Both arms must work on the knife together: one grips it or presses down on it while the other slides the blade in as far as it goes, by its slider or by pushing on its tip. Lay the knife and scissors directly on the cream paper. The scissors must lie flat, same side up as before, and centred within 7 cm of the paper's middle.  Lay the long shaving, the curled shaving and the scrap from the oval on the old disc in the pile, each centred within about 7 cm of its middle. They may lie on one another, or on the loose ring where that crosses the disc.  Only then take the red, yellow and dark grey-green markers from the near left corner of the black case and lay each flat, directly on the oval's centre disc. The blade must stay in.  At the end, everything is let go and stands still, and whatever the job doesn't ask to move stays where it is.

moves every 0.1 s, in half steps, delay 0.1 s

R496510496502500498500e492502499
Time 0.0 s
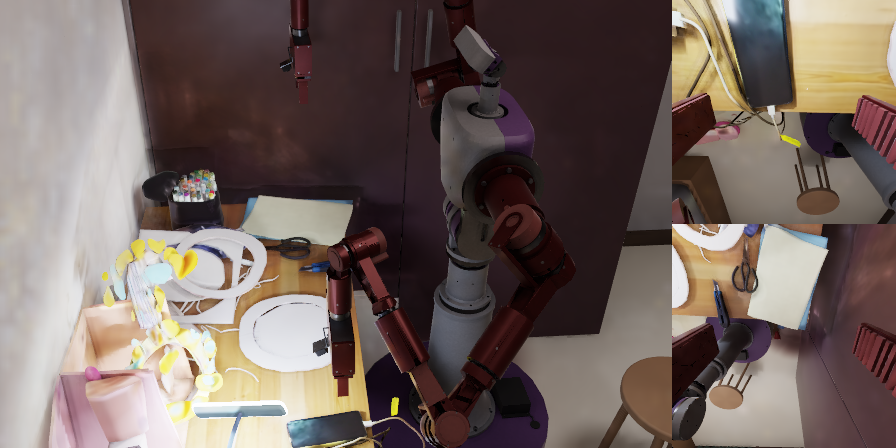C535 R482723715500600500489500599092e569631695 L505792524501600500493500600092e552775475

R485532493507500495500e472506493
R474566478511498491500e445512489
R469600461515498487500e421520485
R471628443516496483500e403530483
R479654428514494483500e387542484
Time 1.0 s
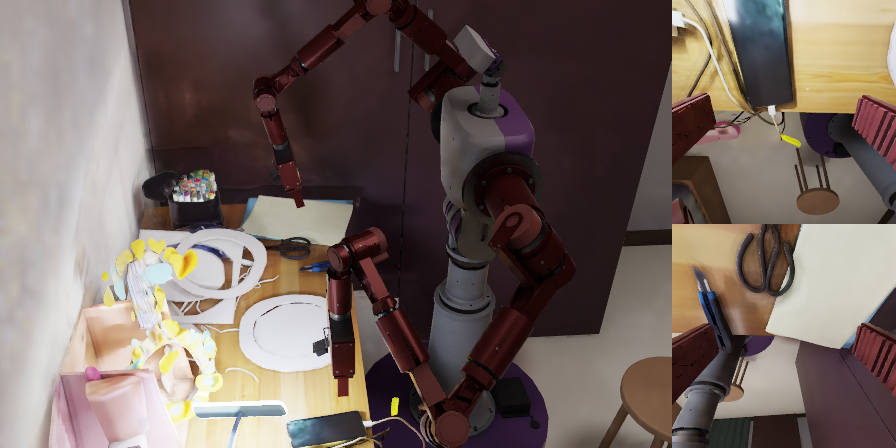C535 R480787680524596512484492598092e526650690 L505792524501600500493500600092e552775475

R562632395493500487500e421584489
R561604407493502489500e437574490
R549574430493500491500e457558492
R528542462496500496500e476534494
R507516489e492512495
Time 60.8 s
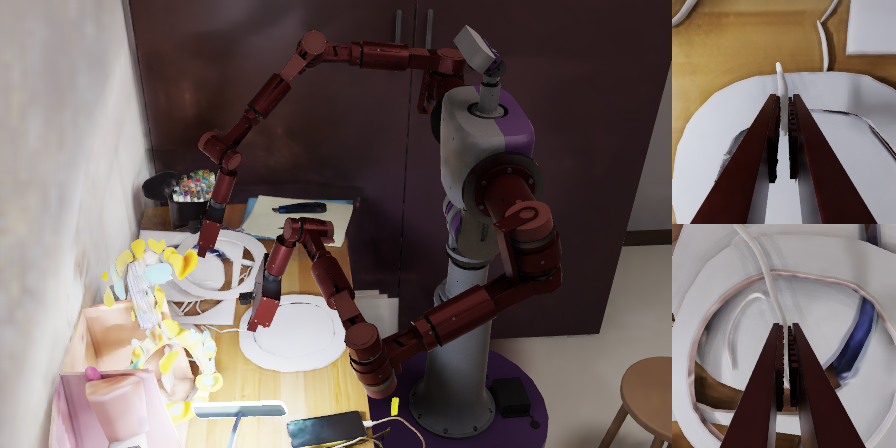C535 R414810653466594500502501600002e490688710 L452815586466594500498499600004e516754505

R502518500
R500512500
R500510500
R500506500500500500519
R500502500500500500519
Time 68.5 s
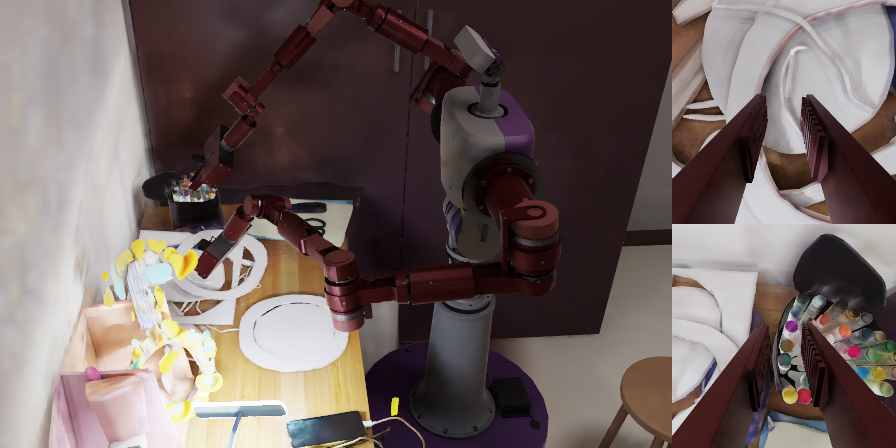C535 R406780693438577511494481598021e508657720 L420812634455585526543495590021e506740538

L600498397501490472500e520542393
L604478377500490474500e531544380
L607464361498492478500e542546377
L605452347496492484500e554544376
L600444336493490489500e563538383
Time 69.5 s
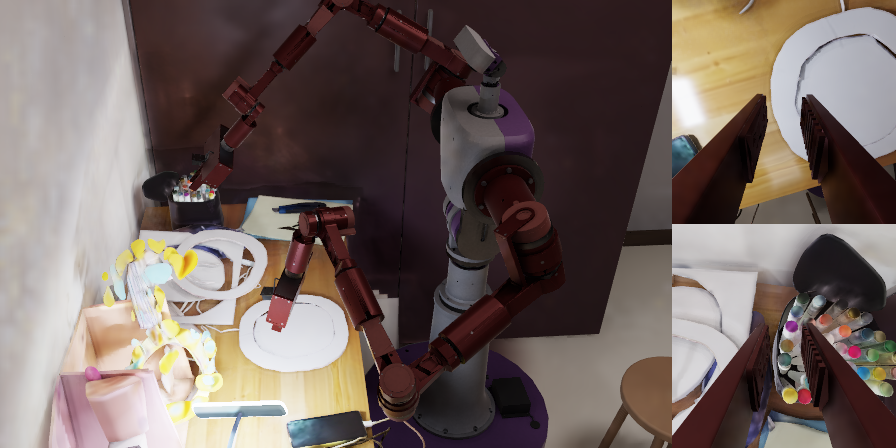C535 R406780693438577511494481598021e508657720 L472791561476596510523496597021e530759484

L531484447494494501500e526504474
L512494479e509500491
L502500496
hold
hold
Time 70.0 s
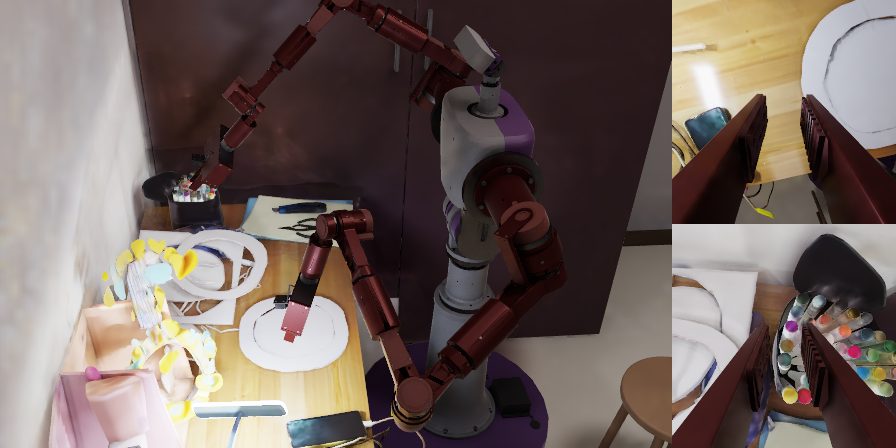C535 R406780693438577511494481598021e508657719 L478788550474596505520500598021e536760478

hold
R502508504502512504500
R506516505503524508500
R504520504503520506500
R502522502502512504500
R504524504502506502500
R502524504
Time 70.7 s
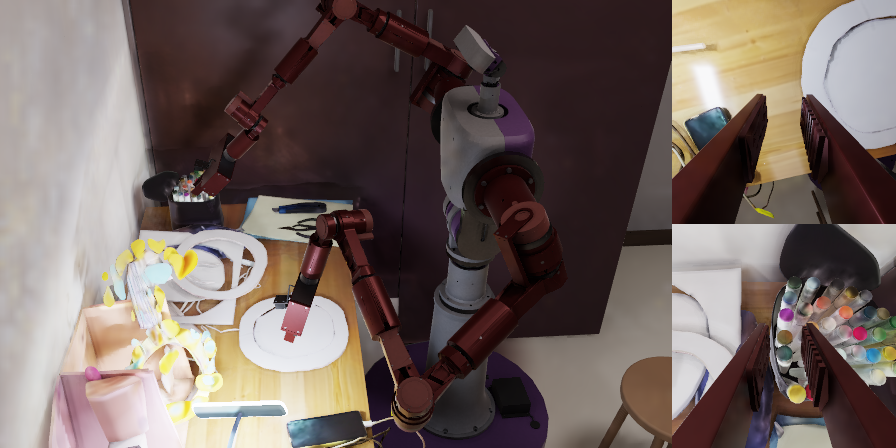C535 R408785694437574522510480598021e508659707 L478788550474596505520500598021e536760478

R502524504
R502524504
R500516504
R500512502
R500506500500500500479
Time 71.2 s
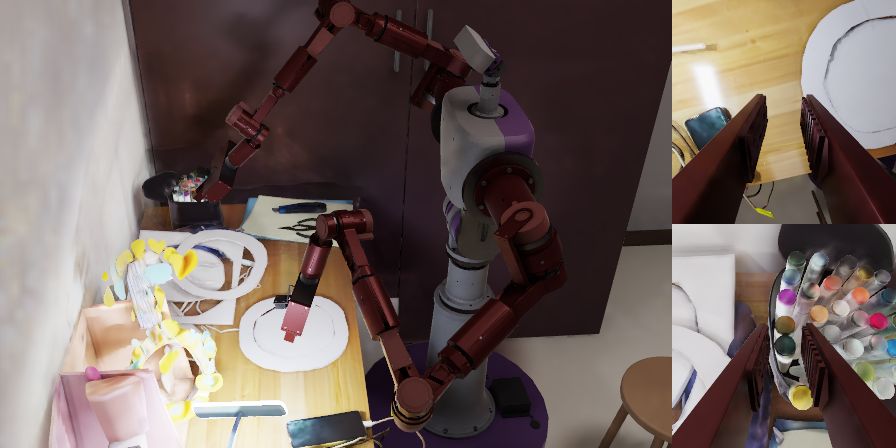C535 R408790695437574522510480597021e507662703 L478788550474596505520500598021e536760478

R502502500500500500479
R500500500500500500487
R500500500500500500487
R500500500500500500487
hold
R500490498
R498480496
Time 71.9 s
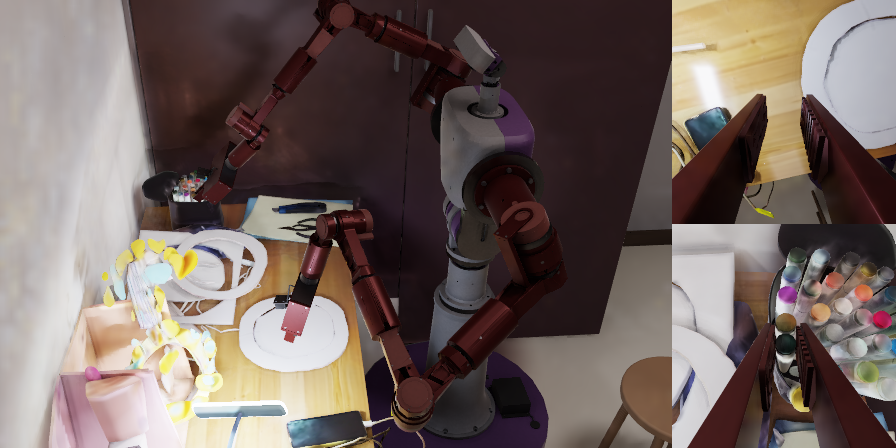C535 R408791695437574522510479597013e507662703 L478788550474596505520500598021e536760478

R498478496
R498476496
R498474496
R498474496
R498476496
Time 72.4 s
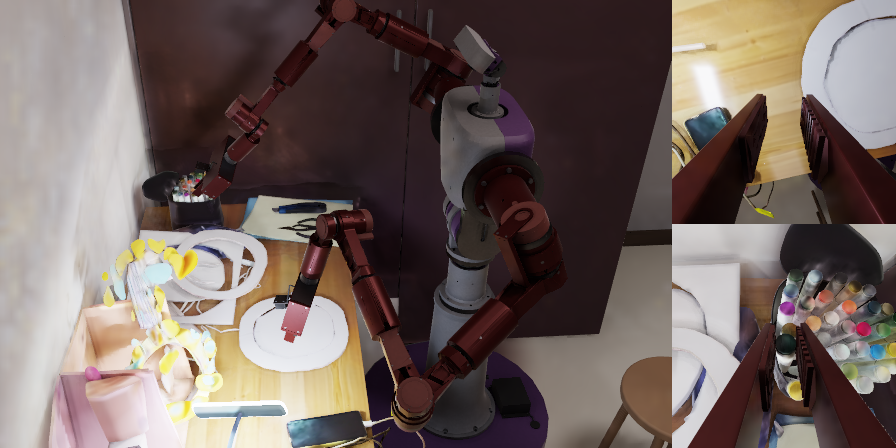C535 R408785694437574522510479597013e508660706 L478788550474596505520500598021e536760478

R499476494
R499474494
R498474496
R498476496
R498476496
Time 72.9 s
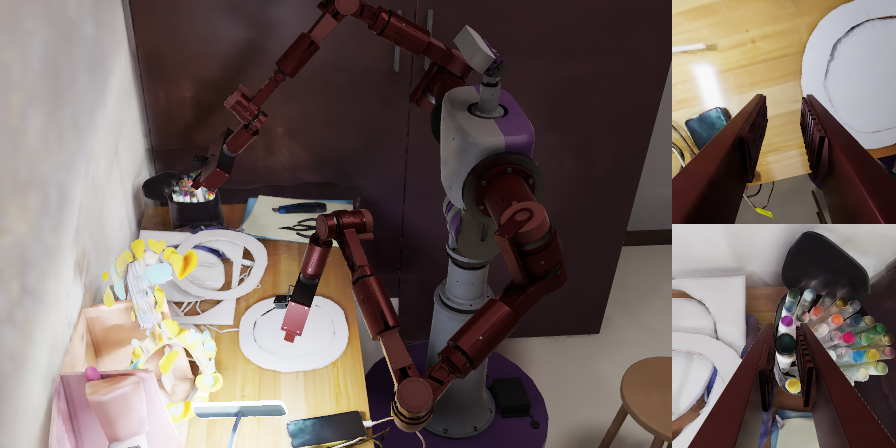C535 R408779692437574522509479597013e510657709 L478788550474596505520500598021e536760478

R498474496
R499474494
R499476494
R498476496
R498476496
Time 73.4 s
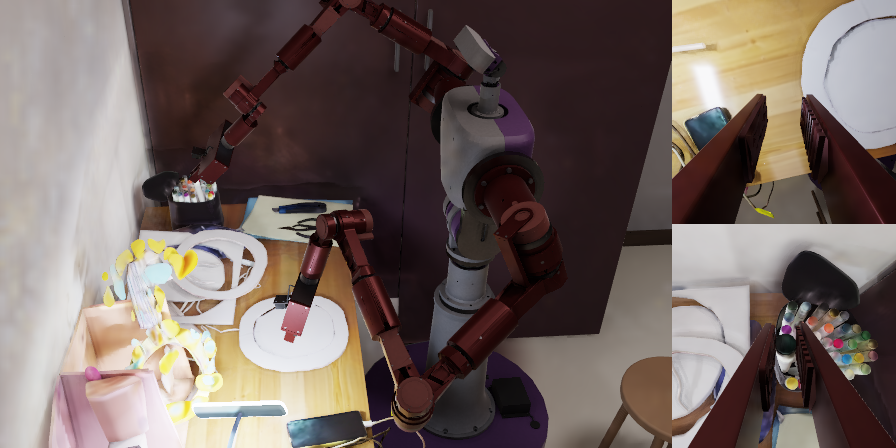C535 R407772691437574522509479597013e512654711 L478788550474596505520500598021e536760478

R498474496
R498474496
R498476496
R499476494
R499476494
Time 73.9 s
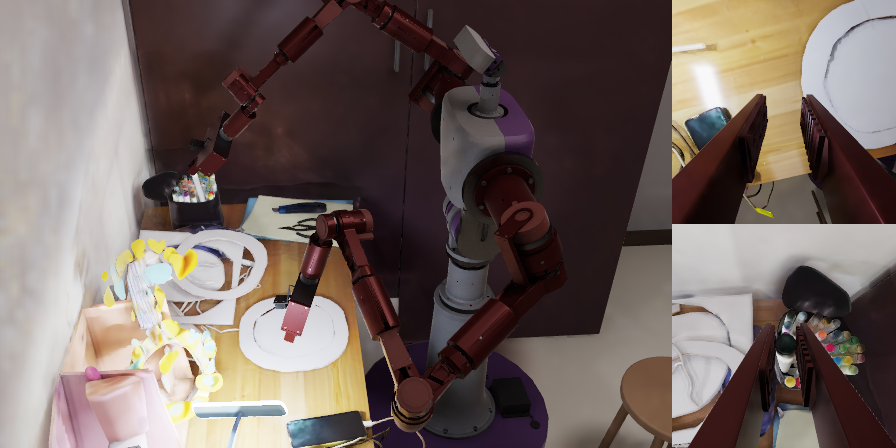C535 R407765690437574522509479597013e514652713 L478788550474596505520500598021e536760478

R498476496
R498476496
R499474494
R499474494
R498476496
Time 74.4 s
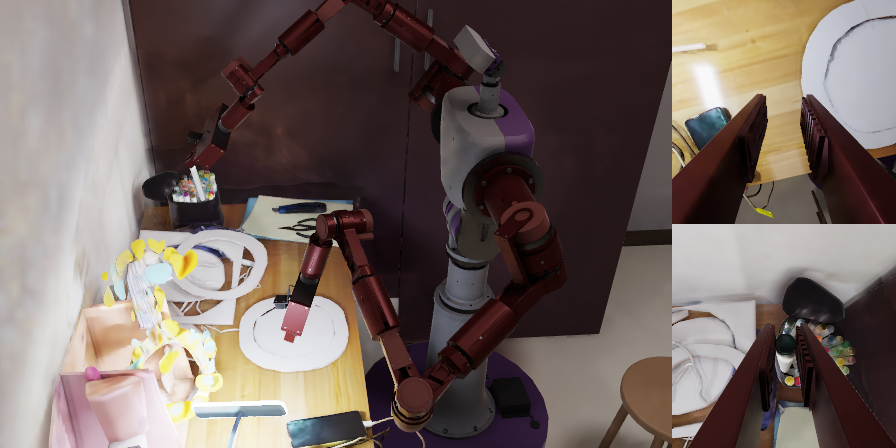C535 R407759688437574522509479597013e515650715 L478788550474596505520500598021e536760478

R498476496
R498486498
hold
hold
hold
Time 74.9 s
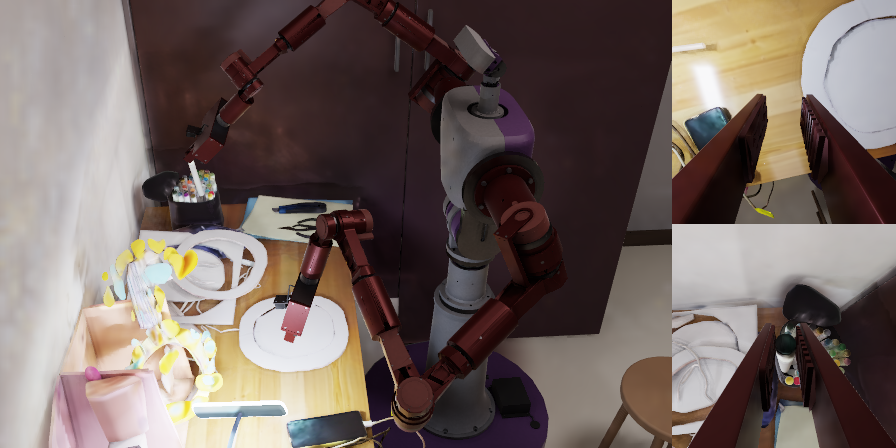C535 R406755687437574522509479597013e516649717 L478788550474596505520500598021e536760478

R528536460477506492490e491506511
R592602374430524475490e475520536
R640618314399540461490e463530553
R619576348421534465490e470526543
R550526438469516483490e486514519
R509504489494502495490
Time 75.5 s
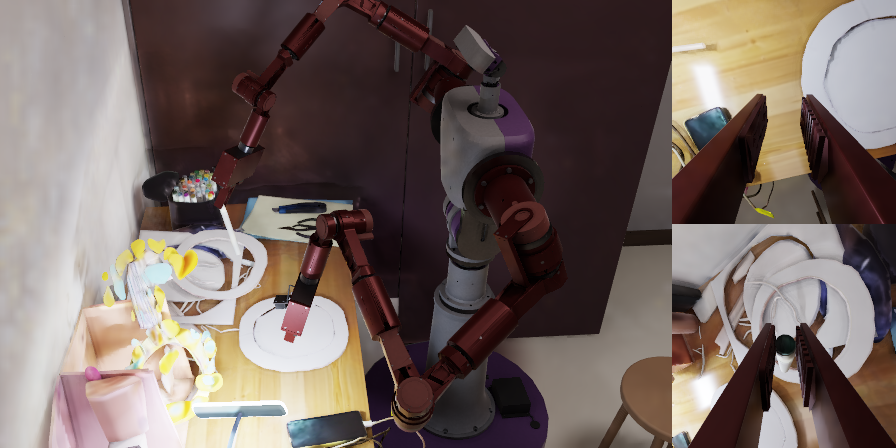C535 R430774656457589486534531589013e511653725 L478788550474596505520500598021e536760478

hold
hold
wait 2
R505508492496502500490e498502496
R521532472487508493490e488512495
R541558446473518485490e476528498
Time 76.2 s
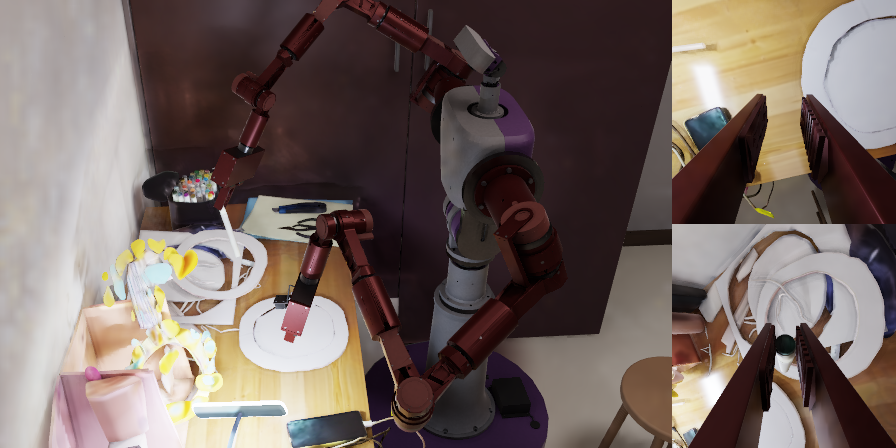C535 R430775654458589483537534586013e509655726 L478788550474596505520500598021e536760478

R561578427462526478490e466540499
R576588415455534470490e460550498
R587590408449544463490e454562498
R593588408446550459490e454568498
R596582417448556455490e454574496
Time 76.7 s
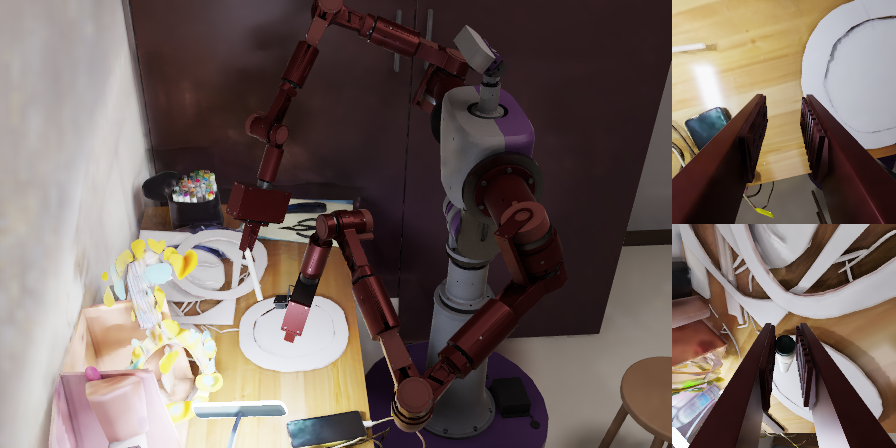C535 R449796632472586457571549550013e500667725 L478788550474596505520500598021e536760478

R587572428452562451490e458578496
R582564441456558454490e462578498
R570556456462558456490e468576501
R557546471470556457490e474566500
R546540484477544464490e480556500
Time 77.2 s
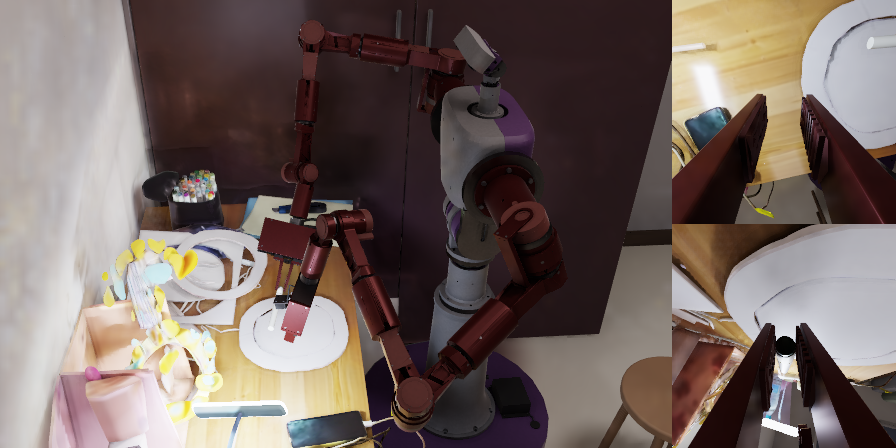C535 R470812616476574438597518484013e490686724 L478788550474596505520500598021e536760478

R533528491484532474490e486542501
R518516496491518487490e492524499
R506506499496508496490e498510500
hold
hold
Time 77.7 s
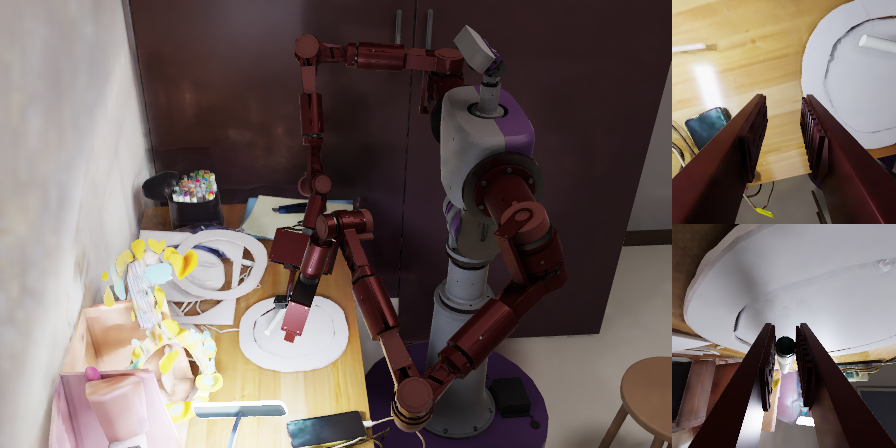C535 R475817614474571435593500462013e487695724 L478788550474596505520500598021e536760478

hold
hold
R500510500
R500520500
R502518500
R502512500
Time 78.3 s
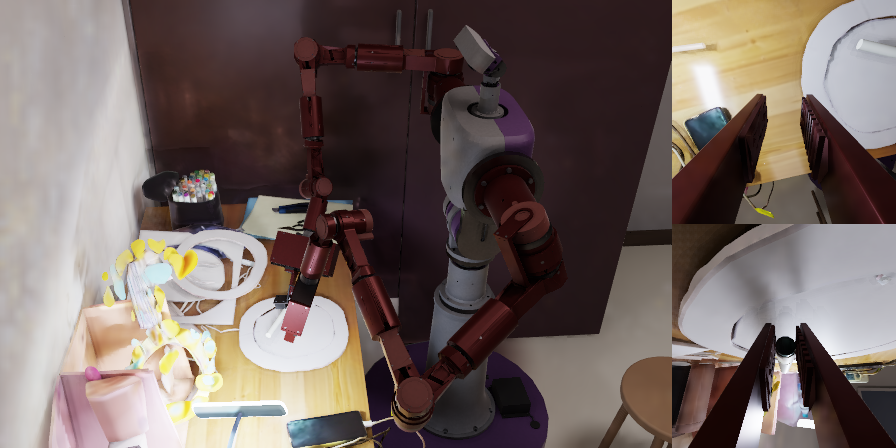C535 R476820614474571435592499462013e486697724 L478788550474596505520500598021e536760478

R500510502
R498506502500500500514
R500504500500500500509
hold
hold
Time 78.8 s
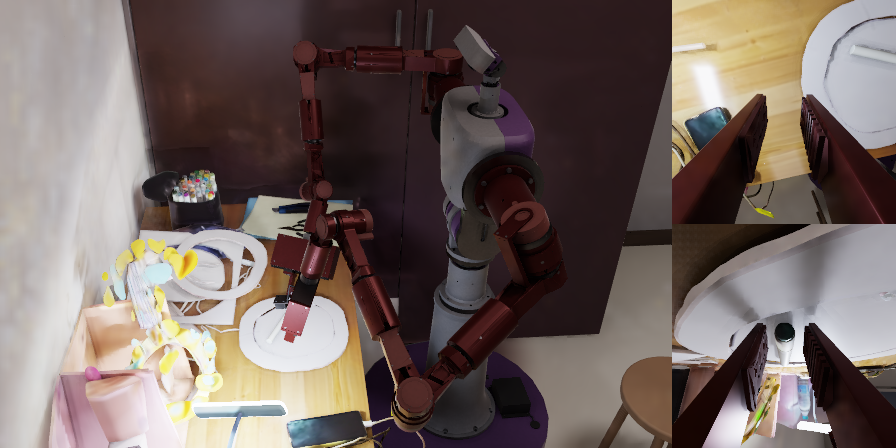C535 R476822614474571435592499462023e486698724 L478788550474596505520500598021e536760478

R500488502
R502480504
R501476506
R501476506
R501476506
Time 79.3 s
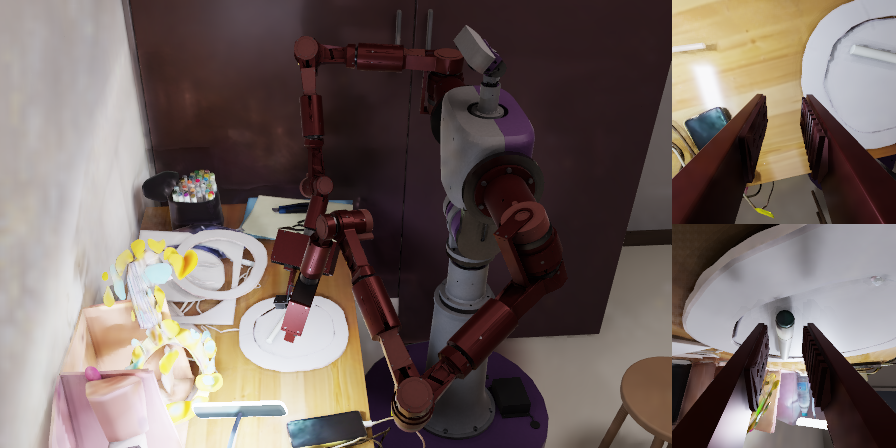C535 R476818615474571435593500462022e487695725 L478788550474596505520500598021e536760478

R501476506
R500486504
hold
hold
hold
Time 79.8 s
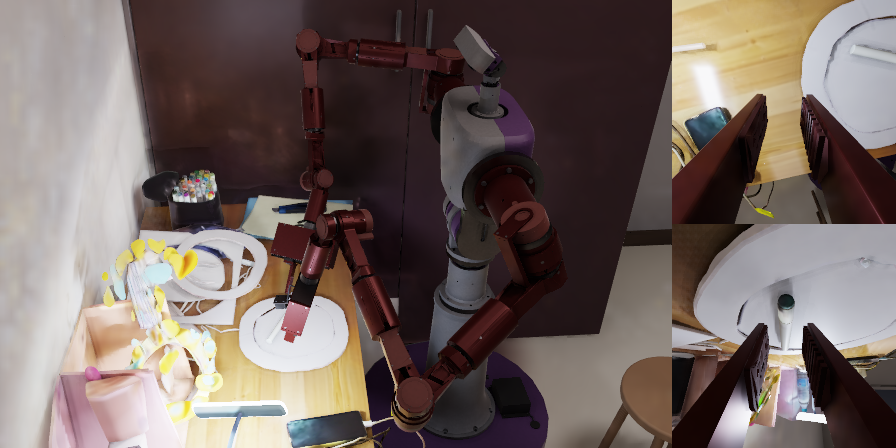C535 R476814616474571435593500462022e488691726 L478788550474596505520500598021e536760478

R491502505503496506500e502496496
R470506525510486527500e505484486
R439508549517472552500e512470477
R417500569528458571500e519458468
R404484581534448584500e526448460
R402462585538438592500e530444457
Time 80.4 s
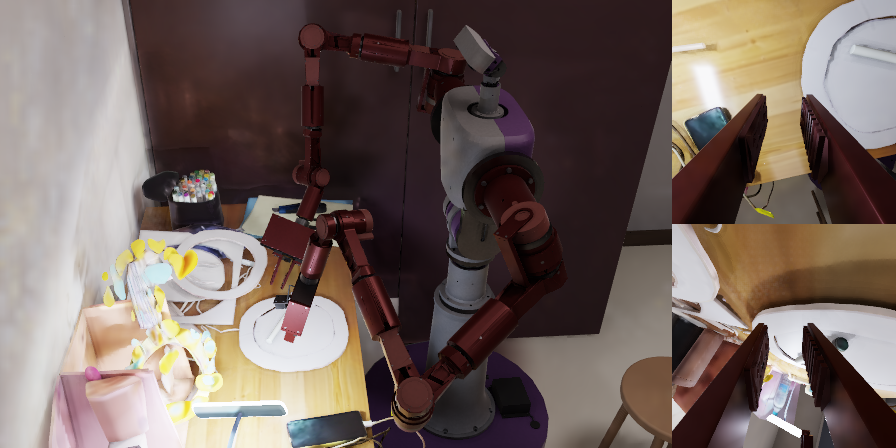C535 R463815628459567438589544490022e491684721 L478788550474596505520500598021e536760478

R407444590543432596500e536442457
R423432591544430590500e538444457
R442426589545432582500e540446460
R462428583544436572500e539454465
R475436574535446555500e535462473
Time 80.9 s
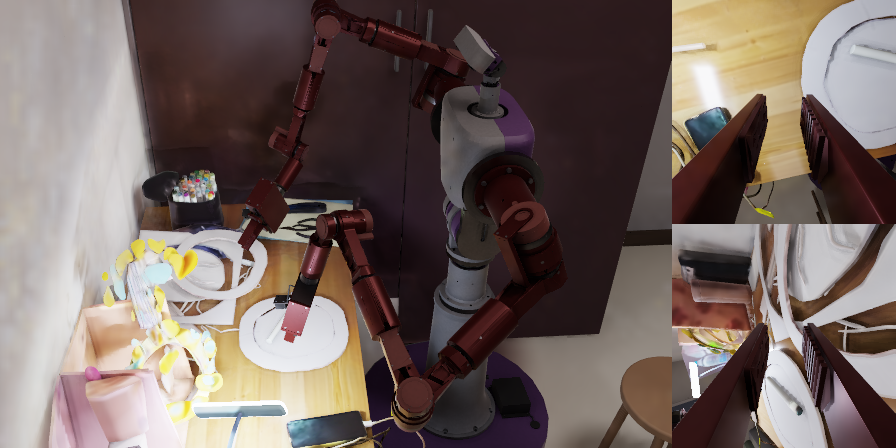C535 R442799652450553431512583555022e500670710 L478788550474596505520500598021e536760478

R487450557527458539500e526472480
R495470536518476522500e517482488
R499488514507492509500e507492495
hold
hold
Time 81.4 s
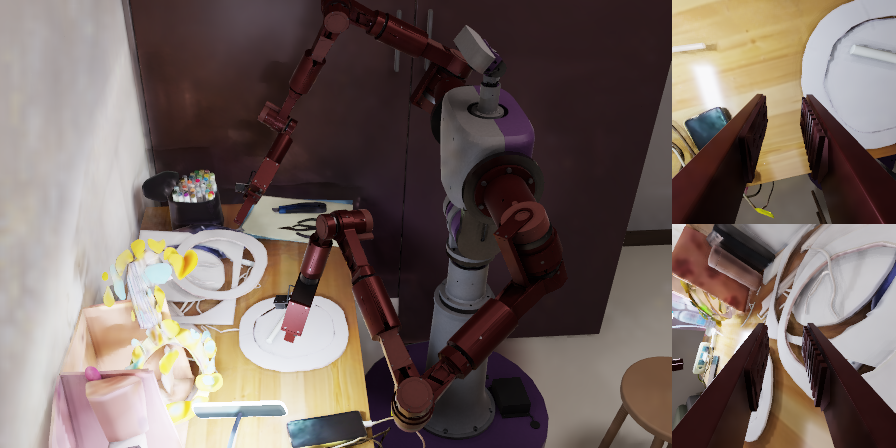C535 R439789662455553428475570567022e505664706 L478788550474596505520500598021e536760478

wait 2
R491500505502496502500e498504498
R474500520511486513500e495512493
R454498538520472524500e491520485
R441496553529458529500e486530479
R438496565539448534500e486536475
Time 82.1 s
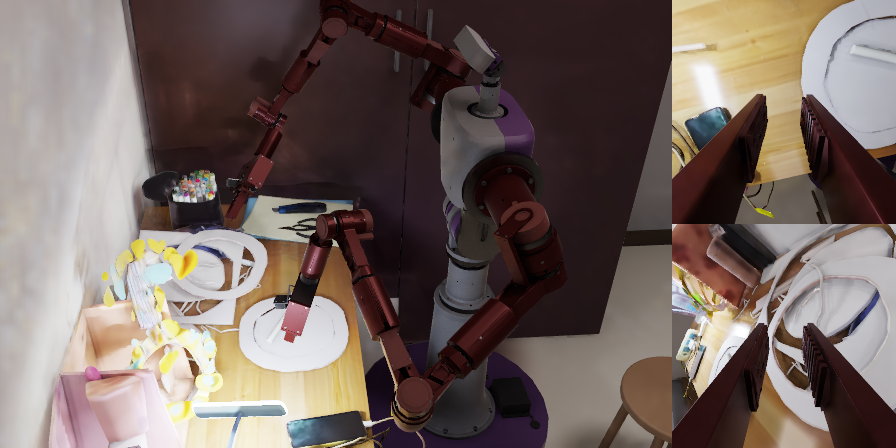C535 R432789668459555427457558569022e504667704 L478788550474596505520500598021e536760478

R442492567545440534500e484540472
R449492570550436529500e486542473
R459490569552434523500e486542475
R468486561548438519500e488540477
R475486554543448512500e492534481
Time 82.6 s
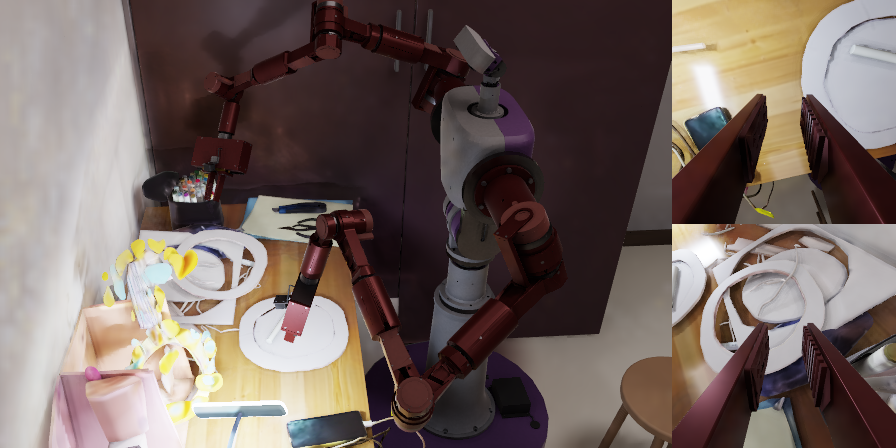C535 R419786686482577439411513544022e500677697 L478788550474596505520500598021e536760478

R484488543535460507500e493526485
R490492525522476504500e497514492
R495498508508492501500e498506498
hold
hold
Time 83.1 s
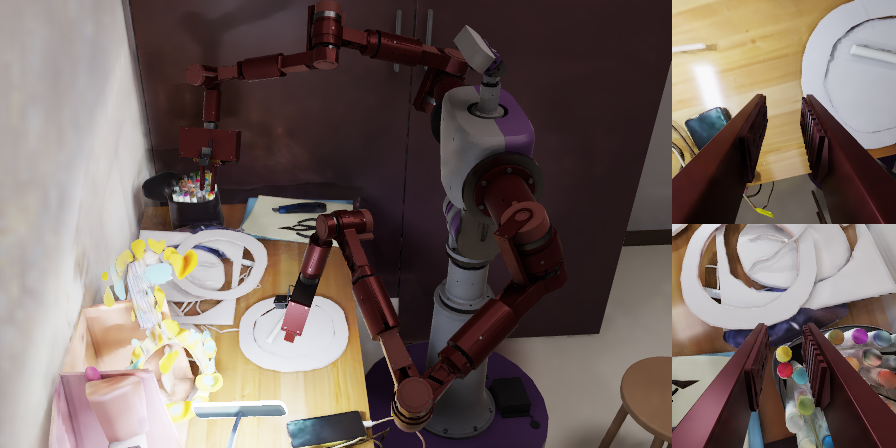C535 R416784693491588454402502521022e499683694 L478788550474596505520500598021e536760478

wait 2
R504512502
R506522503498500502500
R504526502
R502528504
R502520502
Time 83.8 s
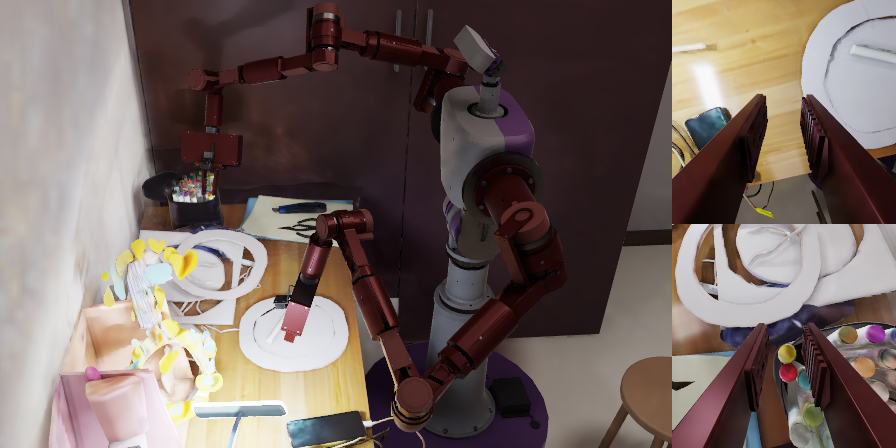C535 R417788693491588454402501521022e498684694 L478788550474596505520500598021e536760478

R502512502e497494512
R500506502500500500478e499490514
R500500500500500500478
R500500500500500500488
R500500500500500500488
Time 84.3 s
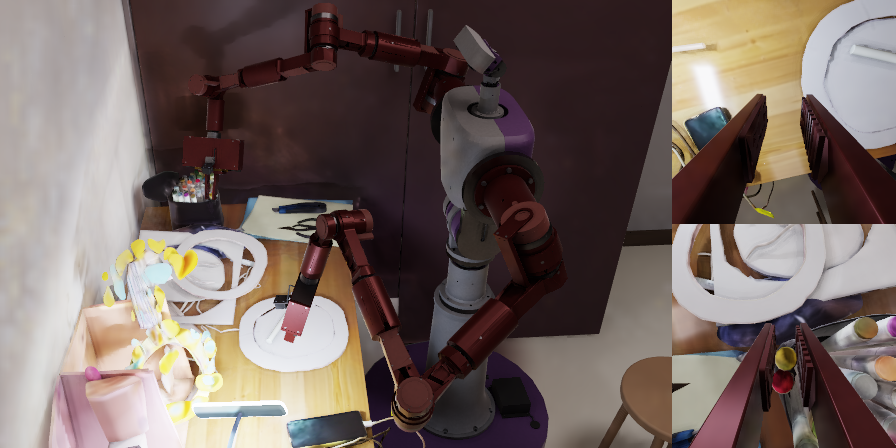C535 R417792694492588454402502521013e498684696 L478788550474596505520500598021e536760478

R500500500500500500488
hold
R500490498
R498478496
R498474498
R498474498
R498472496
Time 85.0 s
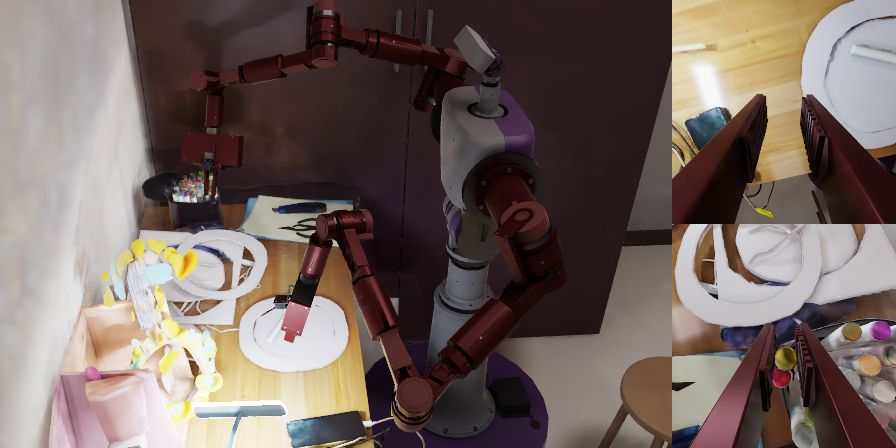C535 R417788694491588453402502521013e499682696 L478788550474596505520500598021e536760478

R498474496e507478509
R498474496e507476511
R498472496
R500474498
R500474496
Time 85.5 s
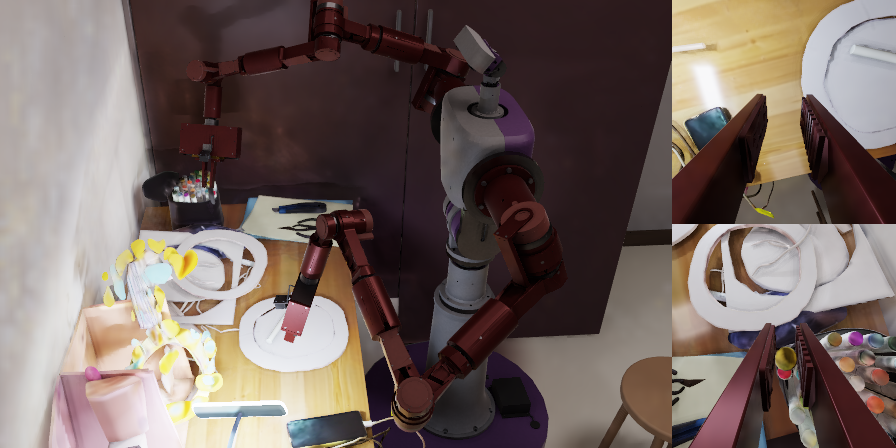C535 R417781693491588454402502521013e500678697 L478788550474596505520500598021e536760478

R498472496
R498474496
R498474496
R498474498
R498474498e507480511
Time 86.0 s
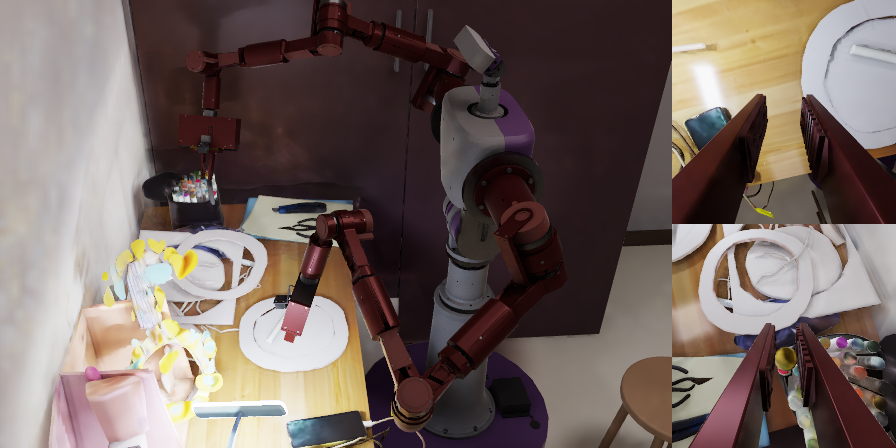C535 R416773692491588453402502521012e502675697 L478788550474596505520500598021e536760478

R500474496e507480511
R498472498
R498474498
R498474496
R498474496
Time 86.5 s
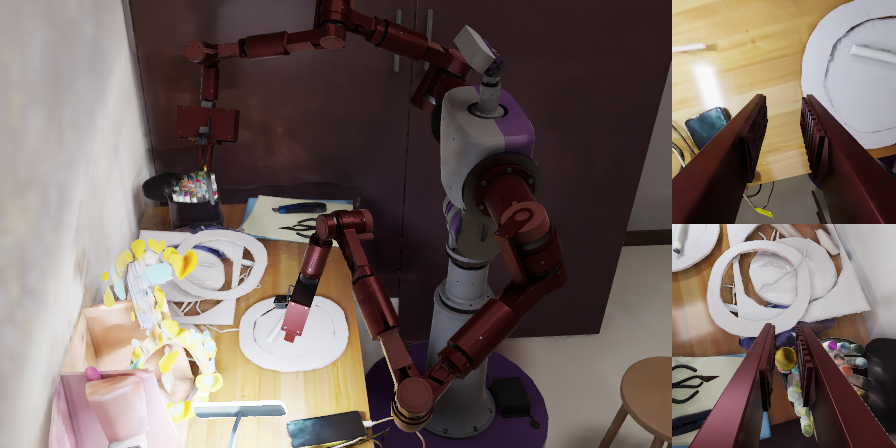C535 R416766691492588453402502521012e504671698 L478788550474596505520500598021e536760478

R500474498
R500474498
R498472496
R498472496
R498474498
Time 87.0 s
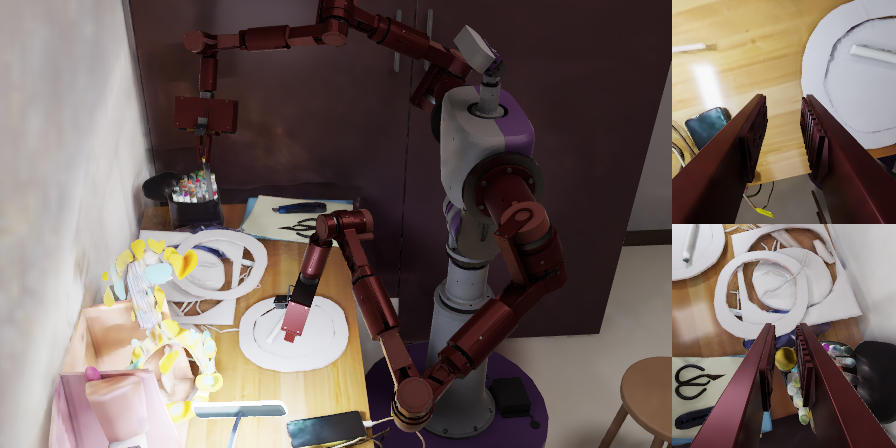C535 R416759690492588453402502521012e505669698 L478788550474596505520500598021e536760478

R498474498e507484511
R500486498e505488511
R500496498
hold
hold
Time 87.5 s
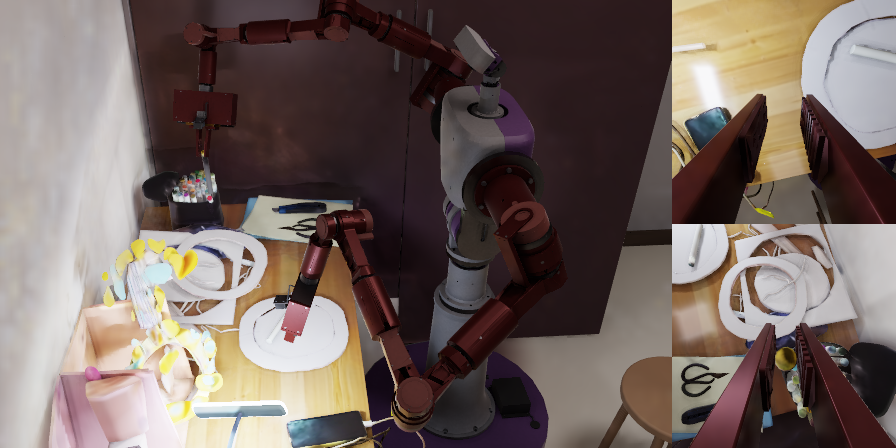C535 R416755689492588453402502521012e506666700 L478788550474596505520500598021e536760478

hold
R501506494496502500490e500500502
R501522472486510495490e496504504
R503542444475522488490e489510505
R508560418463534483490e487514507
R511570401454544474490e483520508
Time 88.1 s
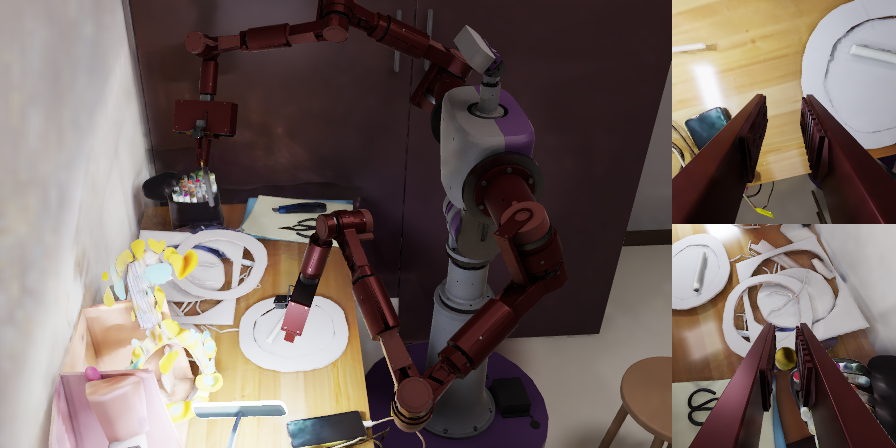C535 R416761680490582443406511532012e505668701 L478788550474596505520500598021e536760478

R514574389447552465490e477526514
R519578383442562454490e474528518
R525578384441570444490e474532518
R532580393442574432490e474534520
R541582399441576422490e472536523
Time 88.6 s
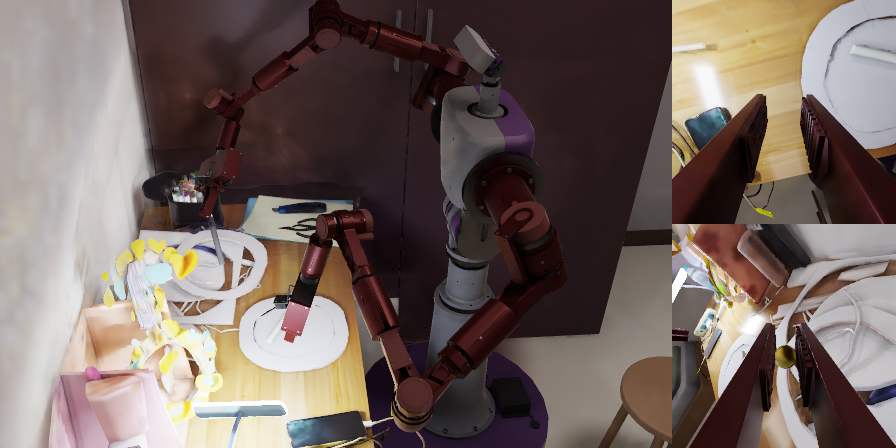C535 R421781650476551417451567556012e499674705 L478788550474596505520500598021e536760478

R556584411446578415490e474538524
R576588421451576405490e476534524
R595588430457570402490e476538526
R613580432461564402490e477538528
R628570436465558402490e479538526
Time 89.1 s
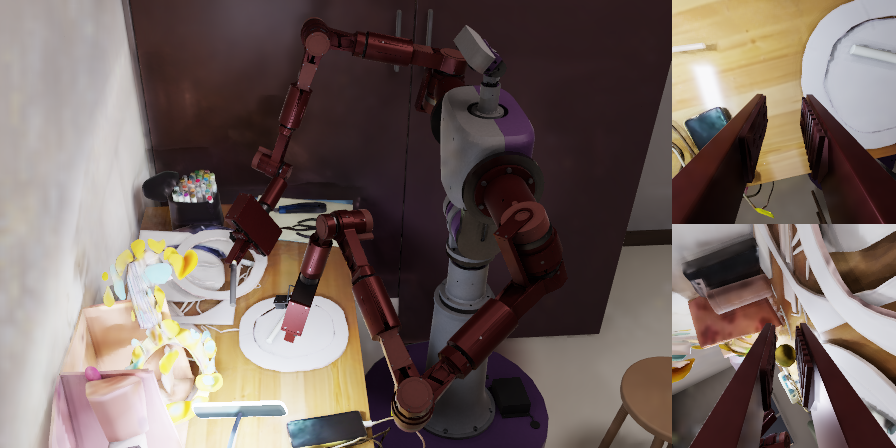C535 R440803628455543422555583514012e492684711 L478788550474596505520500598021e536760478

R634554440470550407490e482534524
R636538446478542416490e486530523
R629520452483534424490e488526521
R610508460486526438490e490522517
R583502472490516457490e493516511
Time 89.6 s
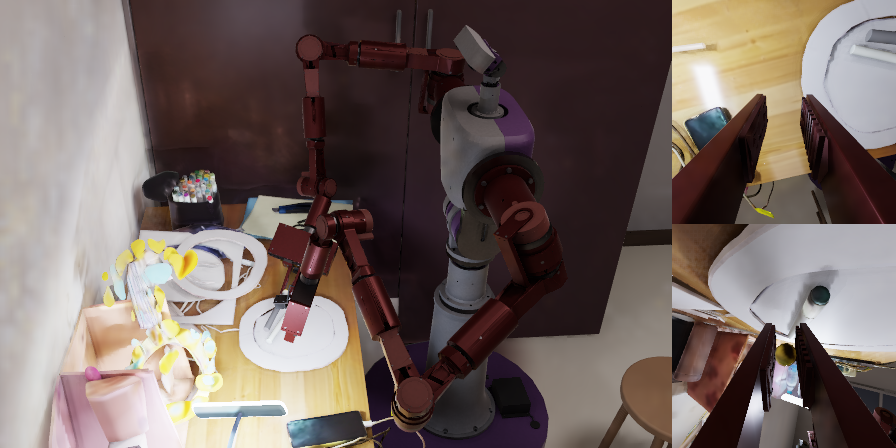C535 R474814614465560428593516468012e488692717 L478788550474596505520500598021e536760478

R548498484494508475490e497510508
R516498496499504492490e500502504
hold
hold
hold
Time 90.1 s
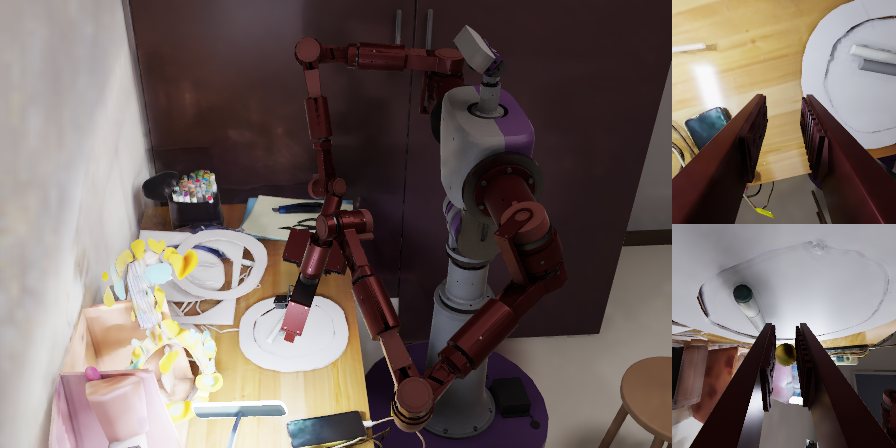C535 R483814611471563428593500462012e487694719 L478788550474596505520500598021e536760478

hold
R500510498
R500518498
R500518500
R500518500e493526511
R500520500e493528511
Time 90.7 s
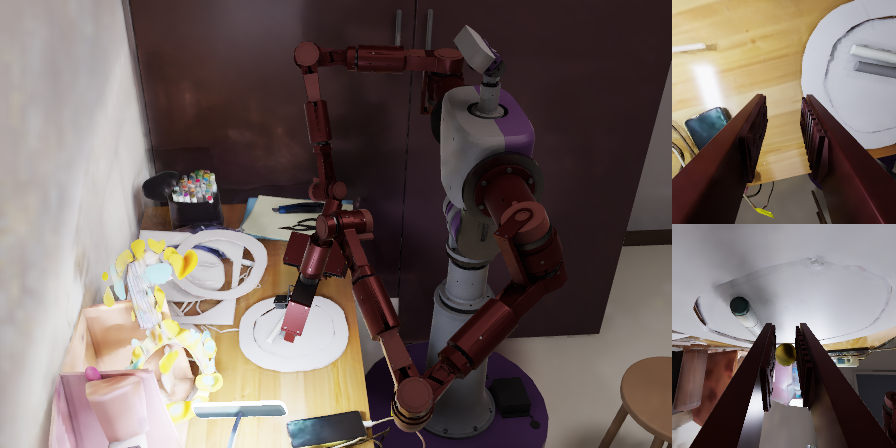C535 R484817611471563428593500462012e487697718 L478788550474596505520500598021e536760478

R500520500
R500510500
R502508500
R500508500
R500506500500500500514
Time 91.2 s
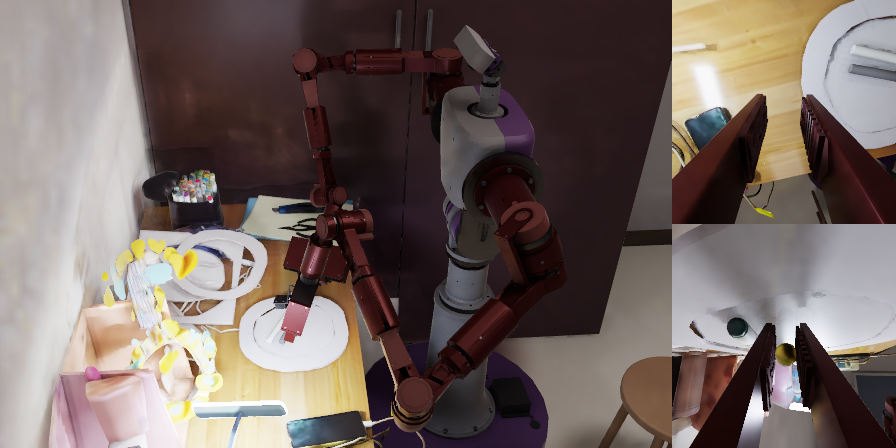C535 R483821611471563428592499462012e486701719 L478788550474596505520500598021e536760478

R500504500500500500509
hold
hold
R502490504
R501478506
